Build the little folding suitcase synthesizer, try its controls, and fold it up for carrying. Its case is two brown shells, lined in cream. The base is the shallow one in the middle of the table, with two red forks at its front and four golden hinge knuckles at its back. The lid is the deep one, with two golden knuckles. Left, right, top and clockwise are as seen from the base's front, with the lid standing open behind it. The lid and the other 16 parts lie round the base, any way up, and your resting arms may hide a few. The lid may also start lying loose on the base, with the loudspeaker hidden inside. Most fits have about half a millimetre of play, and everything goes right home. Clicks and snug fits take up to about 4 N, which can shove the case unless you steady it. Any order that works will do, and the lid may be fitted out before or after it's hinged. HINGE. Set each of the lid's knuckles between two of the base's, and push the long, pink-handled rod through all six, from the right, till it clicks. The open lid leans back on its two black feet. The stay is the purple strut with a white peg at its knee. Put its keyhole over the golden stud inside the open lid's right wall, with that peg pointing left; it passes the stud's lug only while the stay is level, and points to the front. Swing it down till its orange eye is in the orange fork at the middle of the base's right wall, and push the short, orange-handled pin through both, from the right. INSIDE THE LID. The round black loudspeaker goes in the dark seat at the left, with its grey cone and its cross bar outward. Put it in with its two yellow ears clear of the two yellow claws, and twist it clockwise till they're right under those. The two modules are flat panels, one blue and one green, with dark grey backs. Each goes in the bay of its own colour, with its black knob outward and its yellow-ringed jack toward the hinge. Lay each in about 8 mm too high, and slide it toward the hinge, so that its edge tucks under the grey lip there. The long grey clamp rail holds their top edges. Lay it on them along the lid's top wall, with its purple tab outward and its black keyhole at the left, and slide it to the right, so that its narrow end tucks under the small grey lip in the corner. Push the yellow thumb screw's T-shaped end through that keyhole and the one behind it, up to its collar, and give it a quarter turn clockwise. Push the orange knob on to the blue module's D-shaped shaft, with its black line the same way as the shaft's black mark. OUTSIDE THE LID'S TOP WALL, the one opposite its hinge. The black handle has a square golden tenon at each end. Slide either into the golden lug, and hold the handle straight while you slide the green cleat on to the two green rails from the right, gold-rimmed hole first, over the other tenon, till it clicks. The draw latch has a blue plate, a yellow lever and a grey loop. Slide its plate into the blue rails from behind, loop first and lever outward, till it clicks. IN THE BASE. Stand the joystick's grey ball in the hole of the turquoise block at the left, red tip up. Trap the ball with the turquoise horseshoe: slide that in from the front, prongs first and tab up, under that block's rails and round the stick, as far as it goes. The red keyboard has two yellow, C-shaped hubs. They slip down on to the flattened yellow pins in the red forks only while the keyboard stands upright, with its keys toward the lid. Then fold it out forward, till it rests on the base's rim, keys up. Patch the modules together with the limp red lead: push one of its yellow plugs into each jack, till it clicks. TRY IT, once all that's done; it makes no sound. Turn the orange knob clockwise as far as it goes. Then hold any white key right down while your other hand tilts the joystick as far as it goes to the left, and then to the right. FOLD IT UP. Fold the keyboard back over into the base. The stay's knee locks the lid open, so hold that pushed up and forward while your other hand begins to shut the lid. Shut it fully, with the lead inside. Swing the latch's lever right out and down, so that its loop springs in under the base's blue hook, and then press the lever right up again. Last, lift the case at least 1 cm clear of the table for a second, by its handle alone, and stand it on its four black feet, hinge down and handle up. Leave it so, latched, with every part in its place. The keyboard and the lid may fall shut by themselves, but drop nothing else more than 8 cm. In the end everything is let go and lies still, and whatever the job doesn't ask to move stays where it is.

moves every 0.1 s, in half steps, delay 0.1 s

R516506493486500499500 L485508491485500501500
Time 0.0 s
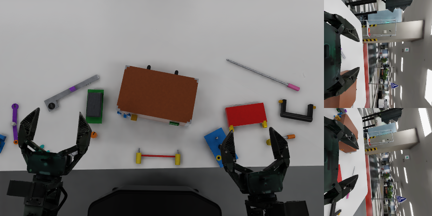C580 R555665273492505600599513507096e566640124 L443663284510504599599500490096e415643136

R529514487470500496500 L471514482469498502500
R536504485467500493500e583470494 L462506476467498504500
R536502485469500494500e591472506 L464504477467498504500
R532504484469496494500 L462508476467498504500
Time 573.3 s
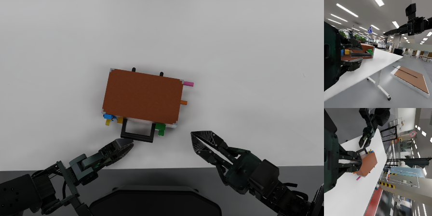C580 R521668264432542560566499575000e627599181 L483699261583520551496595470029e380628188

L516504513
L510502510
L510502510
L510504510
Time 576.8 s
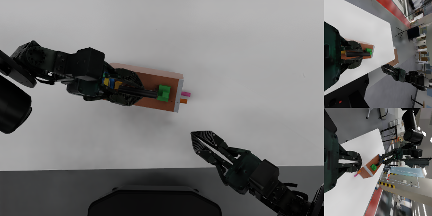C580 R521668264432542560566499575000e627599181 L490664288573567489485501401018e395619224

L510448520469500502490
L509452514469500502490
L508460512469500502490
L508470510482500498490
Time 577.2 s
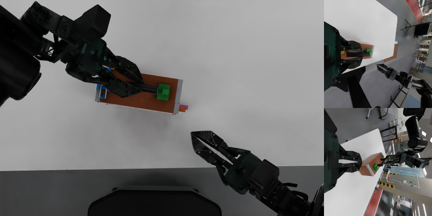C580 R521668264432542560566499575000e627599181 L491659289571565472486474405018e403615233

L508478510
L505480505
L505482505
L505482505
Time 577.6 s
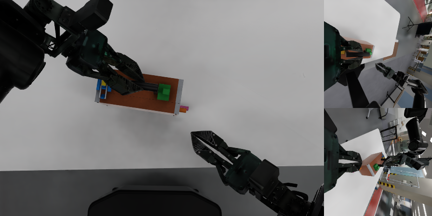C580 R521668264432542560566499575000e627599181 L491658290570564468486469406018e406613236

L505482505
L505484505
L504488503
L502494500
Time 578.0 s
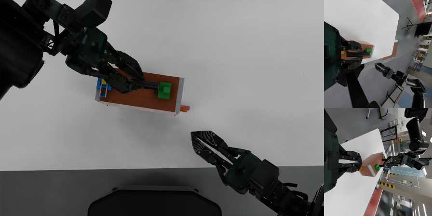C580 R521668264432542560566499575000e627599181 L491656291571563469486469406018e406613236

hold
hold
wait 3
L502516500
L502532498
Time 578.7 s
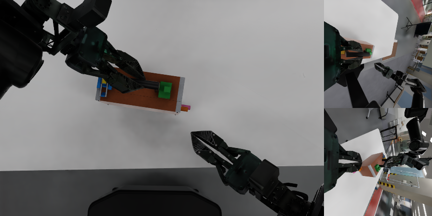C580 R521668264432542560566499575000e627599181 L492656291571563469485470406018e406613236

L500540498
L496538497
L499530504496500501490
L500526510494500501490
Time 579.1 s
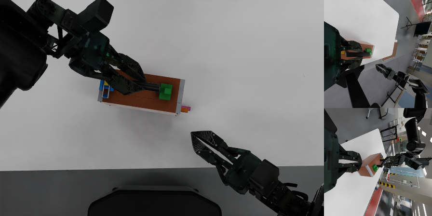C580 R521668264432542560566499575000e627599181 L492661291572562469485470406018e407615236

L502518513491498502490
L501510515491498504490
L502508513491500502490
L502510513493500503490
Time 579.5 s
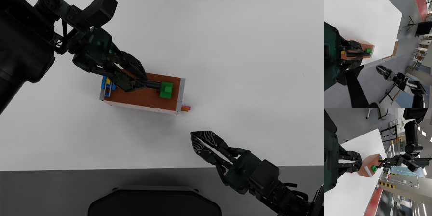C580 R521668264432542560566499575000e627599181 L493663293571561465485464408018e413614239

L501512515493498505490
L501510515491498504490
L498508508
L498506502e501490504
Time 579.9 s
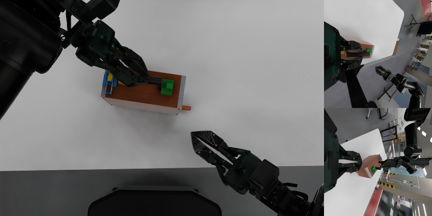C580 R521668264432542560566499575000e627599181 L493664296570560462486460409018e417613241

L496506499
L494506501
L494506501
L494506501
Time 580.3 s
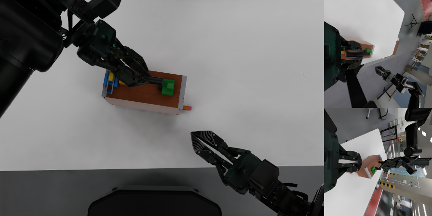C580 R521668264432542560566499575000e627599181 L494664295570560462486460410018e418612242

L496506501
L496506499
L496504499
L498504500
L498508500
L498508500
L500506500
L500506498
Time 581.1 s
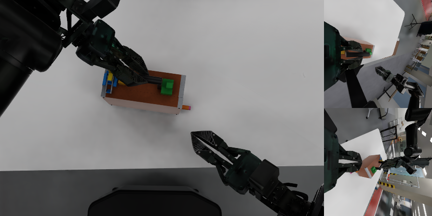C580 R521668264432542560566499575000e627599181 L493665296570560462486460410018e417612242

L500518498
L500522498
L499522496
L496518497
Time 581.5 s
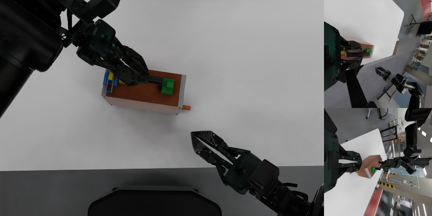C580 R521668264432542560566499575000e627599181 L494665296571560462485460409018e418612242

L496518497
L496516497
L496514497
L496512497
L500500500500500500490
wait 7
L500502500500500500518
L500502500500500500518
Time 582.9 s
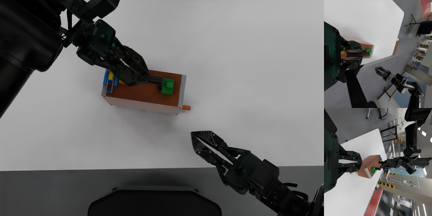C580 R521668264432542560566499575000e627599181 L494665296571560462485460409019e418612242

L498502500500500500516
L498504500500500502507
hold
hold
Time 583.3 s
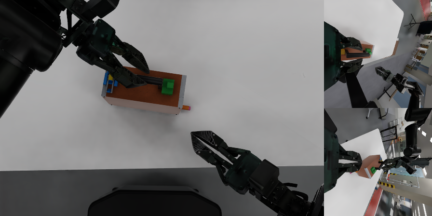C580 R521668264432542560566499575000e627599181 L493665296571560462485460409035e418612242

hold
hold
L486486507
L473470515
L461440523
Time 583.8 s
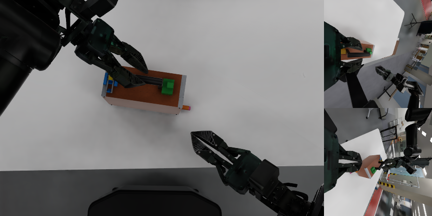C580 R521668264432542560566499575000e627599181 L491662297570560461485459410035e417610242

L456418528
L471442521
L490478510
hold
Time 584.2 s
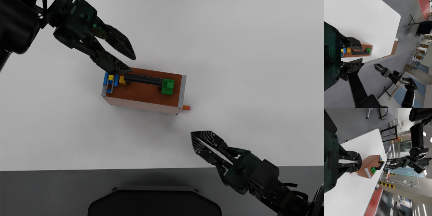C580 R521668264432542560566499575000e627599181 L486652300570560462485460409035e416605244

hold
hold
hold
hold
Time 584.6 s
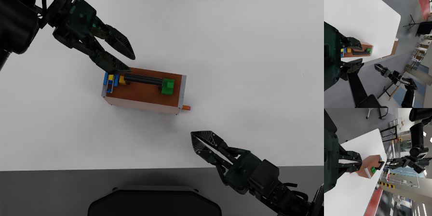C580 R521668264432542560566499575000e627599181 L486652300570560462485460409035e416605244

hold
hold
hold
hold
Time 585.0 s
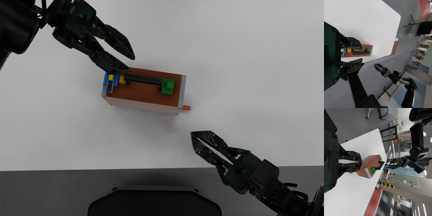C580 R521668264432542560566499575000e627599181 L486652300570560462485460409035e416605243

hold
hold
hold
hold
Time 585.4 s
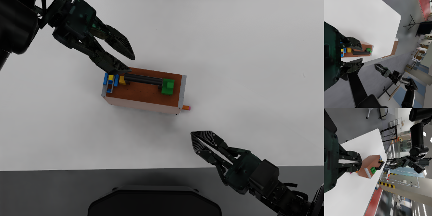C580 R521668264432542560566499575000e627599181 L485652300570560462485460409035e416605243

done
